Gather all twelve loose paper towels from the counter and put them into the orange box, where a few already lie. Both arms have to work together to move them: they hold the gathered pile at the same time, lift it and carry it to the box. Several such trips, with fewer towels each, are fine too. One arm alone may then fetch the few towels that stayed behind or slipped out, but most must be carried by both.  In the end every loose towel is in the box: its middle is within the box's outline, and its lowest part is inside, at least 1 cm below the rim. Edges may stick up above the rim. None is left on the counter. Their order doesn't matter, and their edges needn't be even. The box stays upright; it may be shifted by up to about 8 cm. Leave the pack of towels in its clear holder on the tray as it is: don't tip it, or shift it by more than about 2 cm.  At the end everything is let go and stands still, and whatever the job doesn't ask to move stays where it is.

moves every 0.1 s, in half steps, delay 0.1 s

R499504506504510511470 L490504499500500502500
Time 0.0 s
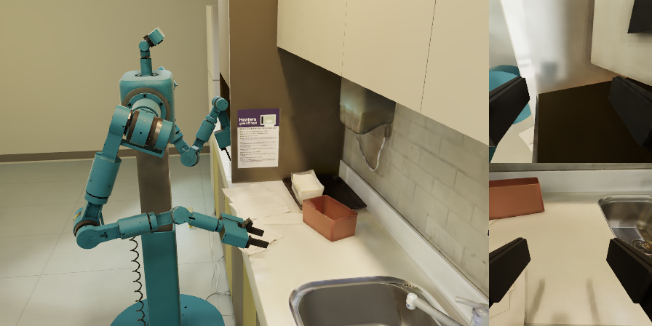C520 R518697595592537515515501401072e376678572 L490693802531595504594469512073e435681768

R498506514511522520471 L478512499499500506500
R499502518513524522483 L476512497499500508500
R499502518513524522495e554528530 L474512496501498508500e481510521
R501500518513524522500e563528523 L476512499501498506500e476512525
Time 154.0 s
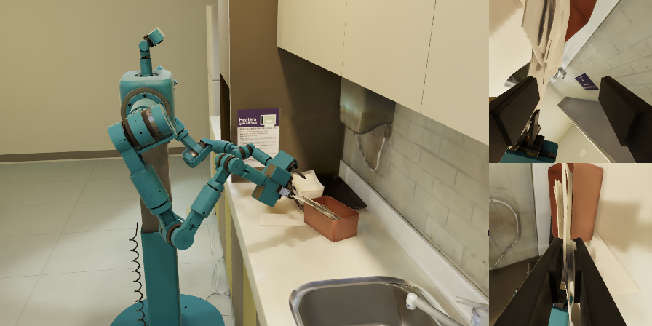C520 R544675638566559546450581469009e450685583 L556675671564522426566436538054e450670775

R492456489492496511500
R497448490489494517500
R505440491490494515500
R509438491490494515500
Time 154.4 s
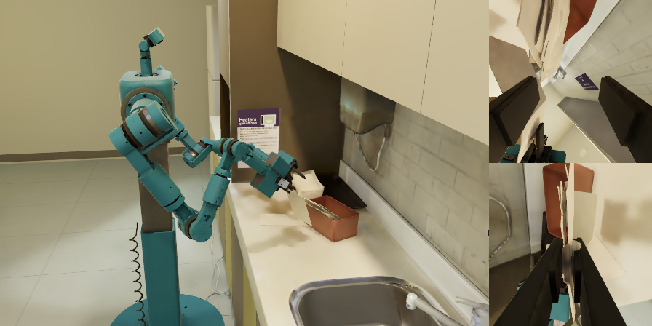C520 R542665636557569545442572462009e468677586 L556675671564522426566436538054e450670775

R511430494488492516500
R517416496488492514500e615408545
R522408499488494514500e606398550
R520410501488494516500
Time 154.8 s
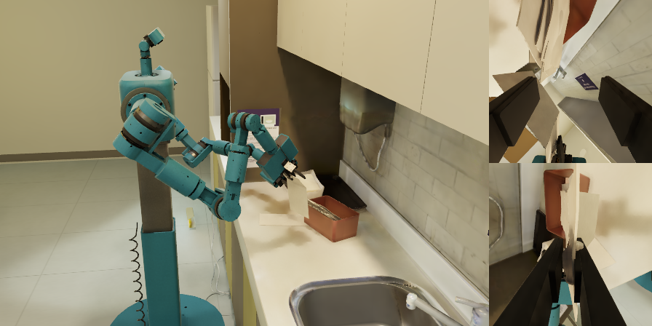C520 R545650634544581540435559452009e490660592 L556675671564522426566436538054e450670775

R531416511490494511500
R538428518493498509500
R532454517497502504500
R524476516503502496500e513478492
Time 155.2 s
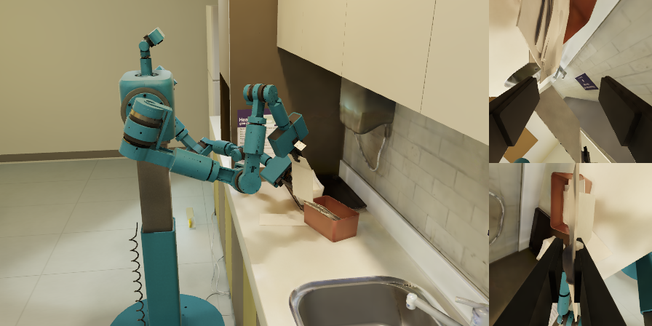C520 R551635637538585536432552448009e503643597 L556675671564522426566436538054e450670775

R520492513503502496500e506492487
R523494511503504496500
R522496515
R520500515502502498500
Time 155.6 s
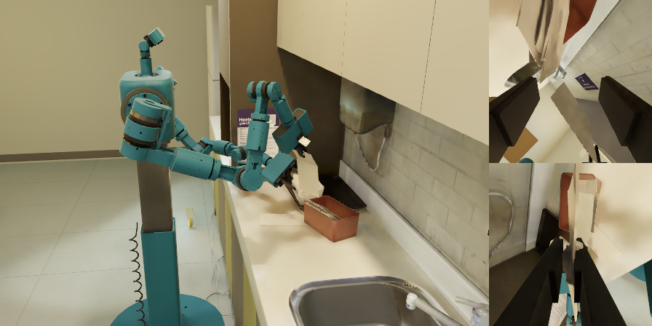C520 R556634640540584538432554451009e504641597 L556675671564522426566436538054e450670775

R520502513503504496500
R520504513
R520506515500504498500
R520508515
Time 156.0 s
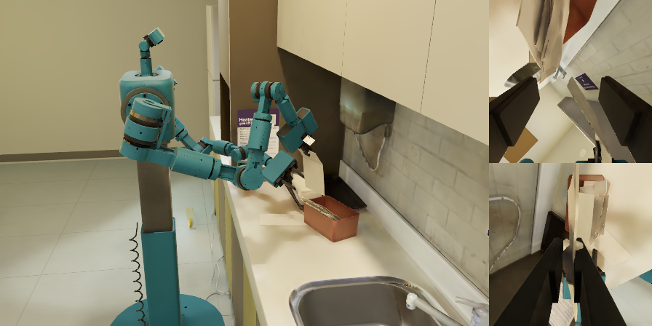C520 R561634643543582538432557454009e504641597 L556675671564522426566436538054e450670775

R518512515502502498500
R516514512503504496500
R509510507
R507508505
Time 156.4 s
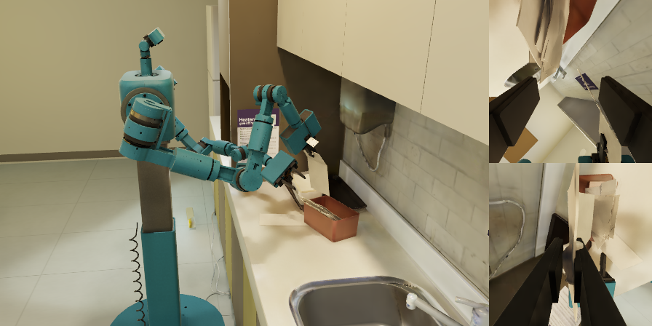C520 R564636646545581538432559456009e503642598 L556675671564522426566436538054e450670775

R511510508500502500500
R511510508
R509510507500502498500
R509508507
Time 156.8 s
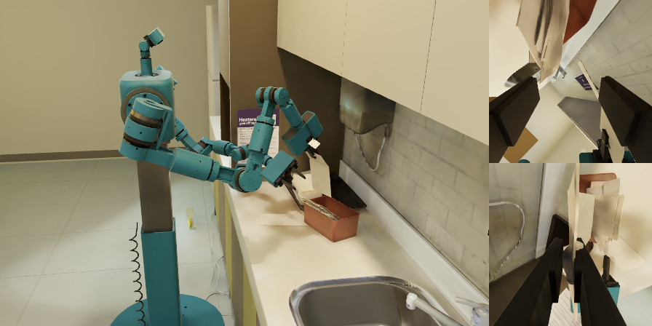C520 R567638647547580537432559457009e503643598 L556675671564522426566436538054e450670775

R509508507
R507508505502502500500
R505506505
R505506505
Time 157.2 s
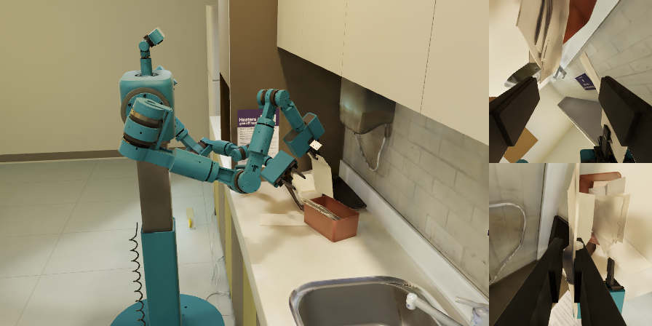C520 R568640648547580537432560458009e502644599 L556675671564522426566436538054e450670775

R505506505500502498500
R505506505
R505506505
R504504503
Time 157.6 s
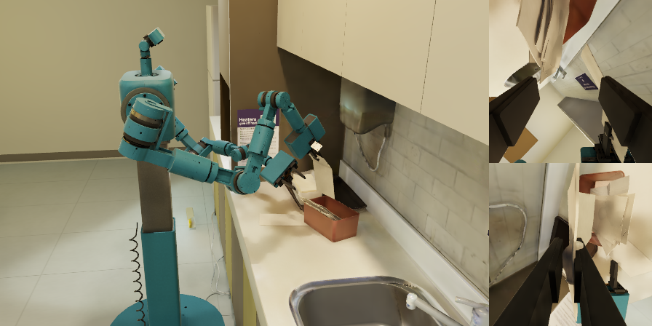C520 R570641649548579537432561459009e502645599 L556675671564522426566436538054e450670775

R502502502
R504502503
R504502503e501500490
R504502503500502498500e499502490
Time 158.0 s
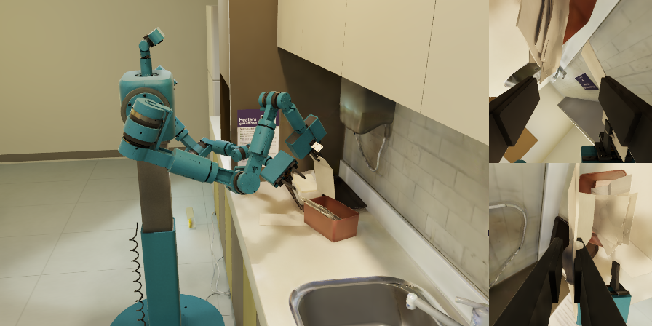C520 R570641650548579537432561458009e502645599 L556675671564522426566436538054e450670775

R504504501
R502504502
R502502502
R504502503
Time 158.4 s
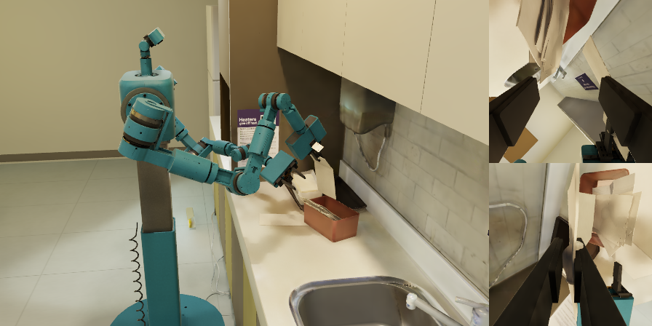C520 R571642651549579537432561459009e502645598 L556675671564522426566436538054e450670775

R504504503
R502504500
R502502502
R504502503502502500500
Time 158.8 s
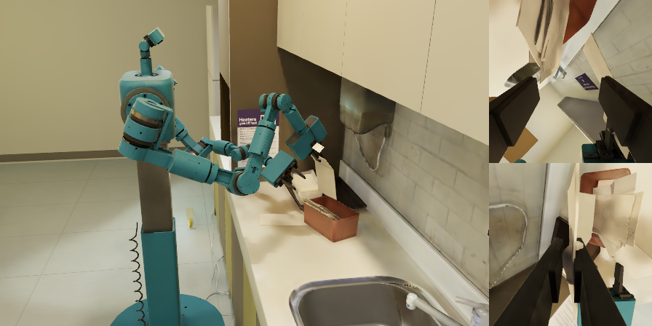C520 R572643651549579537432561459009e501645598 L556675671564522426566436538054e450670775

hold
hold
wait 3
R504504503
R507508505
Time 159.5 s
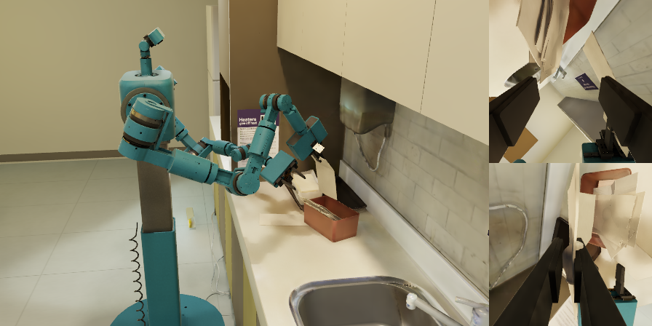C520 R572643651550579537432562460009e501646598 L556675671564522426566436538054e450670775

R509514505
R513520506
R515520506
R513520506
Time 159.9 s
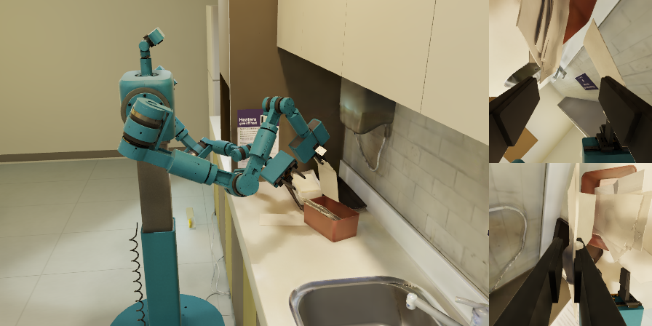C520 R575647652550578537431562461009e501646598 L556675671564522426566436538054e450670775

R513520506
R515520508
R515520508
R513520506
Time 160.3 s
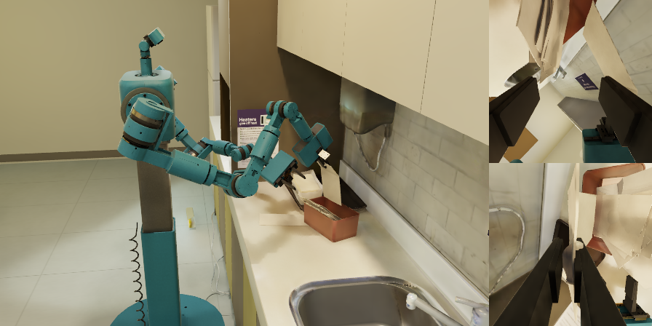C520 R579651654550578537431562461009e500647598 L556675671564522426566436538054e450670775

R513520506
R513522506
R511522506
R509522505
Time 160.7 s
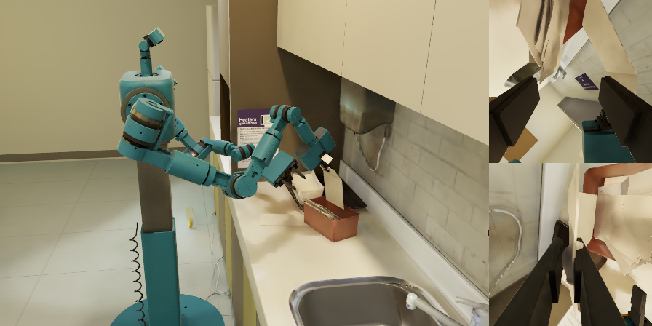C520 R582655655550578537431562461009e499649599 L556675671564522426566436538054e450670775

R509524505
R509524505
R507524505
R506524503
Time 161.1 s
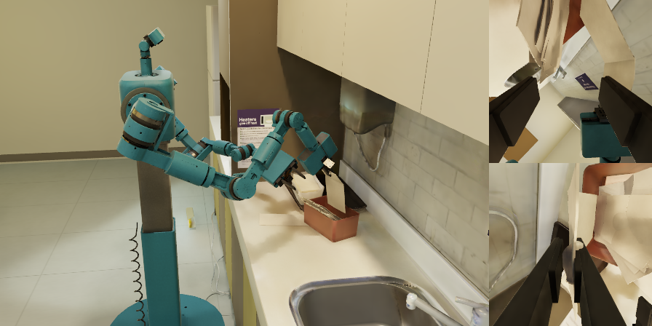C520 R584660656550578537431562461009e498650599 L556675671564522426566436538054e450670775

R504526503
R504526503
R504526503
R504526503
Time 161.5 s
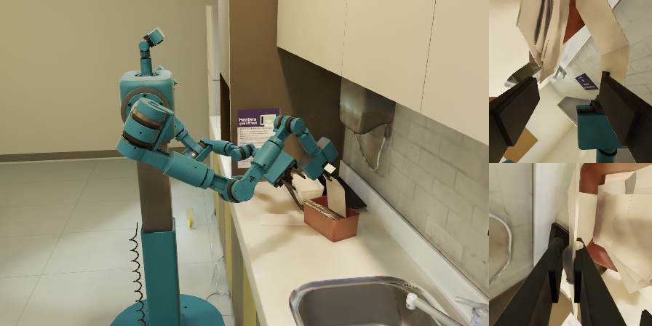C520 R585666657550578537431562461009e496653599 L556675671564522426566436538054e450670775

R500526500
R496526497
R491522495501500496500
R485518492503500494500e481526477
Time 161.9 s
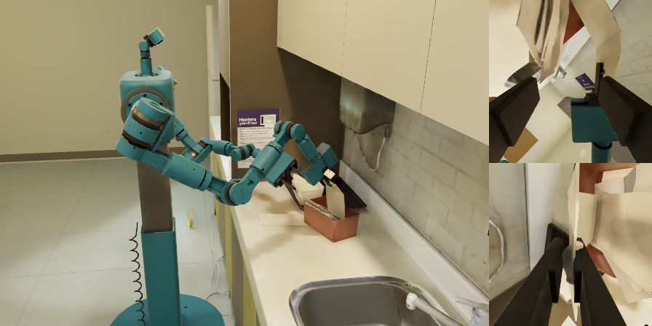C520 R584671657551578537432563461009e493656597 L556675671564522426566436538054e450670775

R479516489e481524475
R480512485501500496500
R482510487503500494500
R480512487
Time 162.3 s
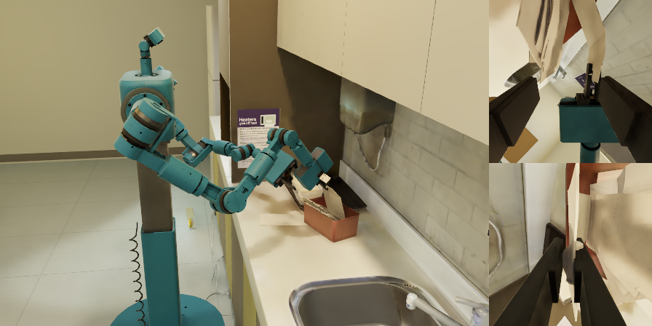C520 R580674655553575539435566462009e489661594 L556675671564522426566436538054e450670775

R487508492
R491506495502500498500
R487508494503500496500
R487510492
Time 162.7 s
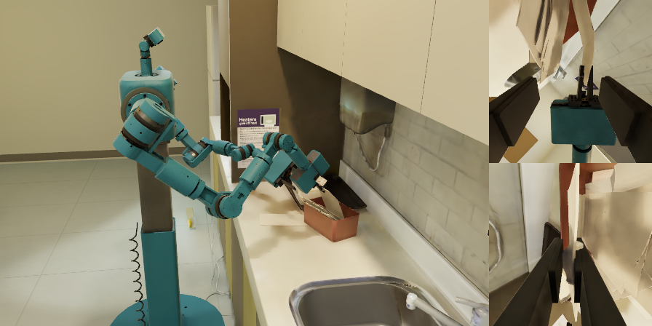C520 R577675653554574539436567462009e486665592 L556675671564522426566436538054e450670775

R489508494
R491508495
R491508493500500498500
R491506495
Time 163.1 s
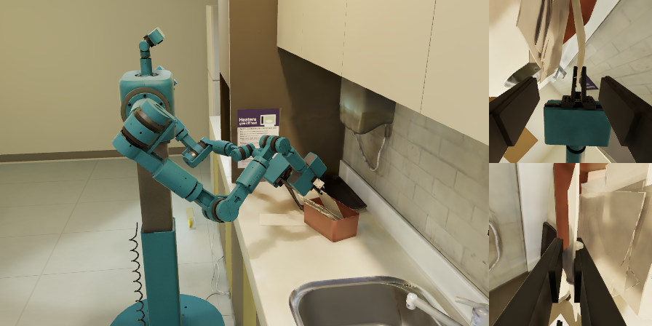C520 R575677652555574540437568462009e483667590 L556675671564522426566436538054e450670775

R492508497
R493506495
R493506495502500498500
R494506497
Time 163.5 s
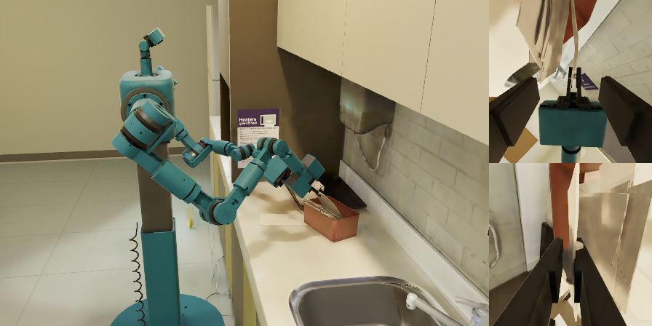C520 R573678651556573540437568463009e481669589 L556675671564522426566436538054e450670775

R494506497
R496504497
R496504497
R496502497
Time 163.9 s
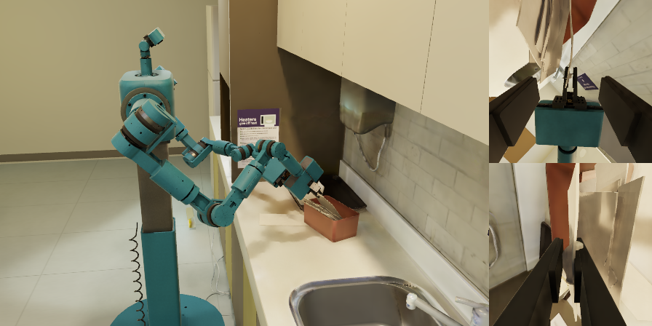C520 R572679651556573540437569463009e480670588 L556675671564522426566436538054e450670775

R496502497
hold
R498502498
R496504497
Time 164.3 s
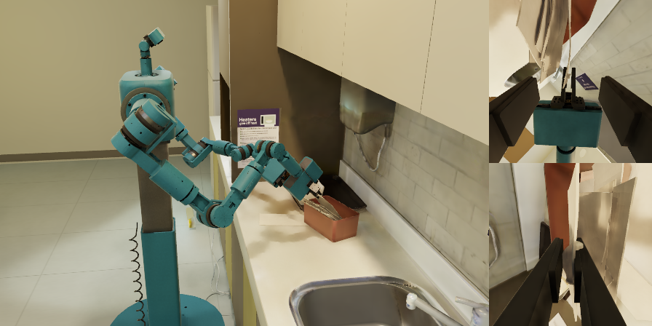C520 R572679650556573540437569463009e479671588 L556675671564522426566436538054e450670775

R496504497
R496504497500500498500
R496502497
R496504499
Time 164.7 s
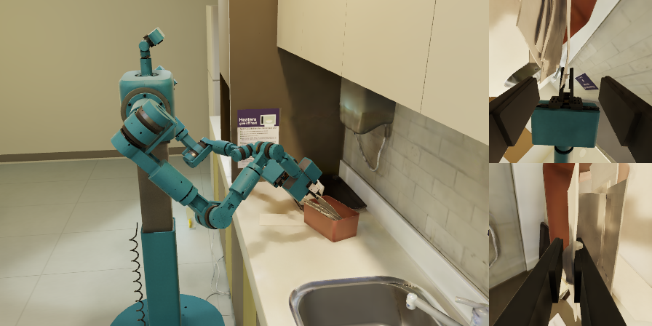C520 R571680650556572541438569464009e478671587 L556675671564522426566436538054e450670775

R498504500
R496504497
hold
hold
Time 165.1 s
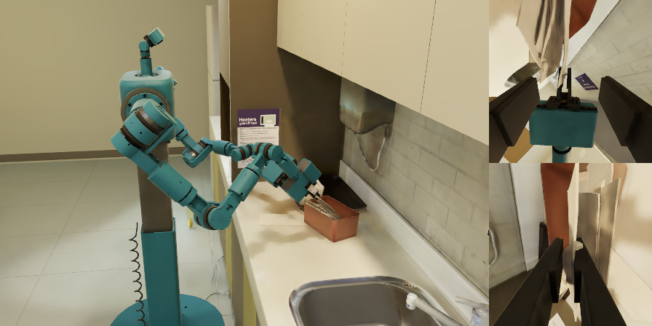C520 R570681649556572540438569464009e477672587 L556675671564522426566436538054e450670775

hold
hold
hold
R500500500500500500519 L495498503
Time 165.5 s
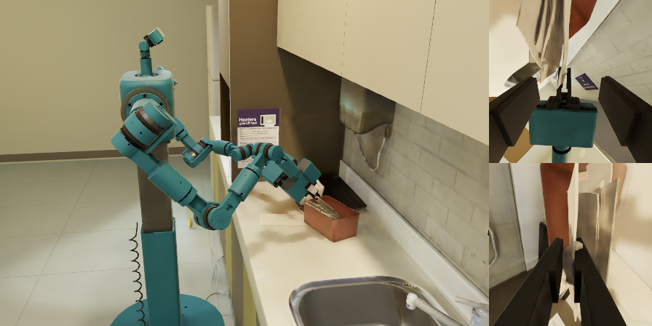C520 R570681649556572540438569464009e477672587 L556675671564522426566436538054e450671775

R500500500500500500519 L493500507
R500500500500500500510 L490500513
L486500516
R494492497 L483500518
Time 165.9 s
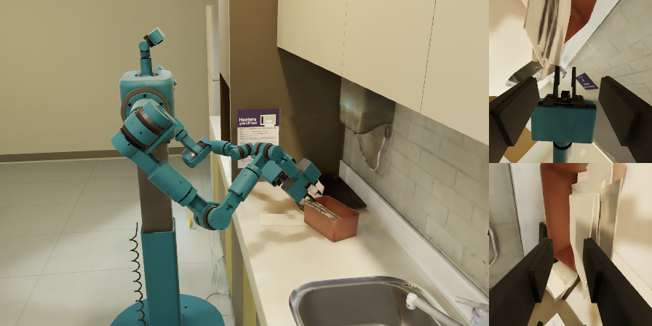C520 R570681649556572540438569464027e477672587 L554675673564522426566435538054e448672777

R491486493 L483500518
R487484490 L486502514
R485482490 L488502512
R485480490 L490500513
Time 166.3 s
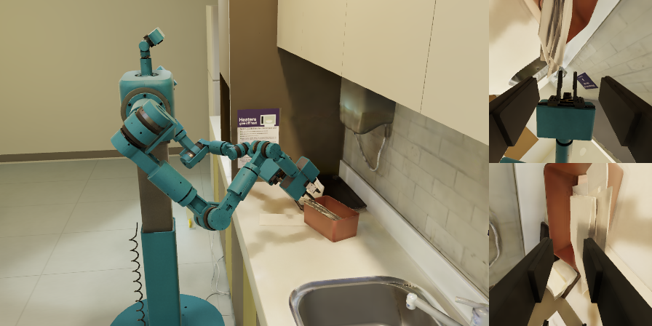C520 R568677647557572540438569463027e477672586 L551675677564522426566435538054e445674780

R483480489 L490500513
R483482489 L488500512
R487486492 L488500510
R482492495500502502516 L488500514
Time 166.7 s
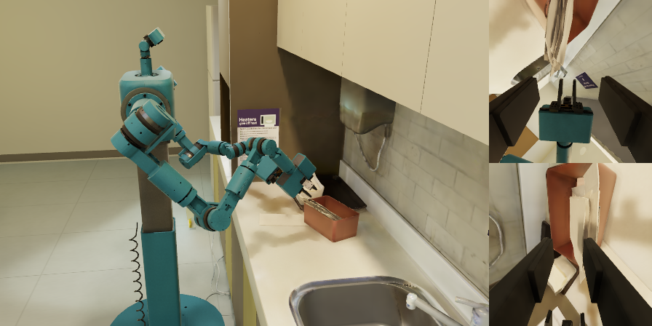C520 R564674645557572540438569463027e477672585 L548675679564522426566435538054e443675783

R476496499497504508516 L486500516
R473500502497506510506 L483500518e478512509
R473504504497508510500 L483500518e479512507
R475506506497506508500 L483500518
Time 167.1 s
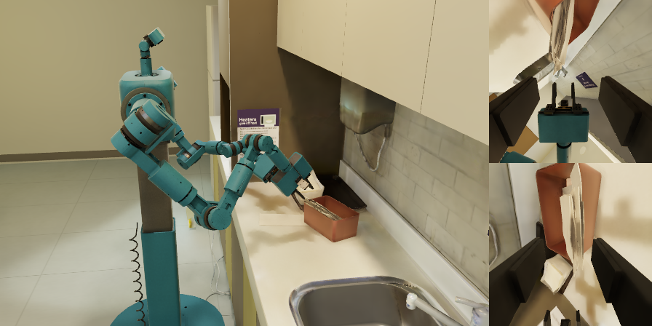C520 R558675644553577536431564465043e477672587 L545675683564522426566436538054e440677786

R477506509497506508500 L483500518
R475508506497506510500 L485500518
R475506506499506510500 L485502518
R477506509499506510500 L483500518
